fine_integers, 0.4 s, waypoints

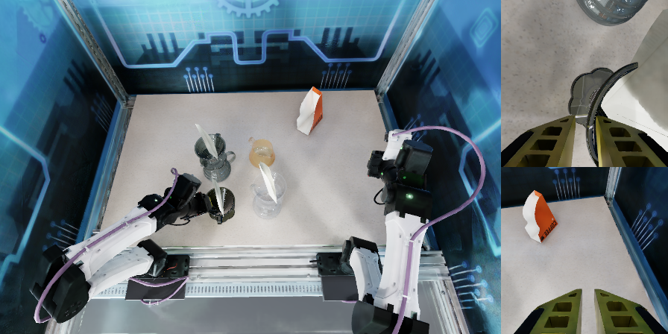R 248 -368 271, 81 -16 -57, -18 -98 1, 9. L 185 160 77, 38 -30 -87, 18 -90 39, 18. Camera -157 -12 941, 49 2 -87, -1 -100 -2
24776,-36797,27107,26926,-2399,14048,948,18454,15972,7749,27105,3558,4993,1848

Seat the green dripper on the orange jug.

24722,-36769,27035,26917,-2438,13984,964,19325,15631,7277,27014,3357,5279,1808
